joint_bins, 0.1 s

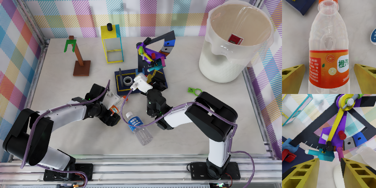R joints 50 108 42 64 50 -51, 384 -56 171, 100 -2 -2, 0 -61 79, 37. L joints -27 85 38 -19 6 14, 265 150 27, 31 -29 -91, -67 -74 0, 84. Camera -166 -6 948, 50 1 -87, -1 -100 -1

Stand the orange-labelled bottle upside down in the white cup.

128 128 128 128 128 128 101 128 127 128 128 128 128 233
